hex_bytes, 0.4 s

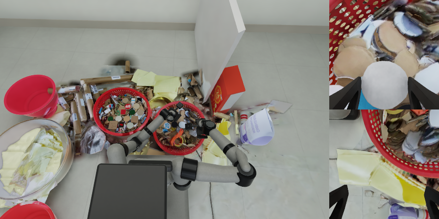R 255 1096 426, 0 100 1, 0 -1 100, 89. L 117 1238 628, 40 82 41, 71 1 -71, 52. Camera 1504, 1 88 48, 100 -2 0

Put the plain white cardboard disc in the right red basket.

8008008008008008000238058668B88008008008FC
